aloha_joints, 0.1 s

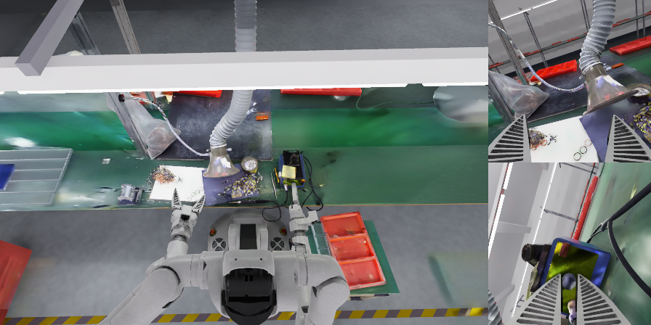R joints -121 4 5 -102 72 2 25, 480 -245 56, 100 1 0, 0 -29 -96, 21. L joints 167 44 -24 -166 -26 19 34, 368 263 229, 94 1 -34, -10 -95 -30, 119. Camera -120 -1 1306, 52 1 -86, 0 -100 -2
[2.922, 0.769, -0.416, -2.898, -0.447, 0.337, 0.599, 0.99, -2.115, 0.065, 0.081, -1.786, 1.253, 0.032, 0.444, 0.17]

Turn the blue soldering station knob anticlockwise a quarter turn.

[2.922, 0.769, -0.416, -2.898, -0.447, 0.337, 0.599, 0.99, -2.106, 0.039, 0.039, -1.746, 0.900, 0.252, 0.394, 0.12]
